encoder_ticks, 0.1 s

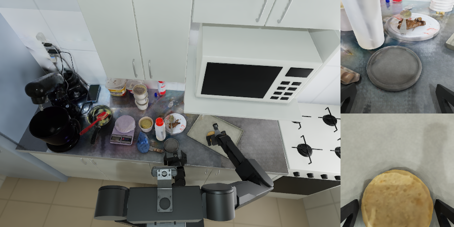R joints -25 48 43 -82 -54 -3 41, 483 -332 17, 55 17 -82, 30 -95 0, 94. L joints -3 13 -50 82 -10 58 -22, 364 -50 38, 92 13 -37, 14 -99 0, 99. Camera -117 -19 1274, 54 -1 -84, -3 -100 0
1768,2590,2534,1120,1437,2013,2516,94,2019,2192,1481,2980,1932,2711,1799,99

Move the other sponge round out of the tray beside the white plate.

1768,2590,2534,1120,1437,2013,2516,93,2019,2192,1483,2976,1935,2711,1800,100
